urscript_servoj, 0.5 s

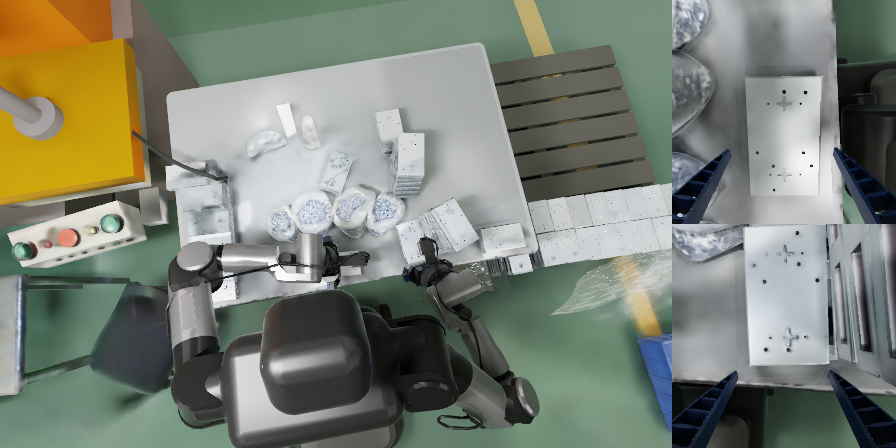R joints 40 -44 -11 -140 142 -69 101, 169 -348 37, 30 2 -95, 8 -100 0, 91. L joints -70 24 -78 -109 -120 -73 -96, 221 -78 54, -1 -26 -96, -100 6 0, 101. Camera 160 -79 1184, 16 -2 -99, -17 -99 -1
servoj([0.6986, -0.7753, -0.1843, -2.4451, 2.4811, -1.2072, 1.7685]) # right
rq_move(25) # right
servoj([-1.2173, 0.4128, -1.3642, -1.9099, -2.0951, -1.2736, -1.6807]) # left
rq_move(0) # left

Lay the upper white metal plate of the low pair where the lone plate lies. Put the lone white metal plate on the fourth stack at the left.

servoj([0.6603, -0.7645, -0.1492, -2.3701, 2.4966, -1.1713, 1.7459]) # right
rq_move(27) # right
servoj([-1.2289, 0.3862, -1.4384, -1.8517, -2.1118, -1.1971, -1.6882]) # left
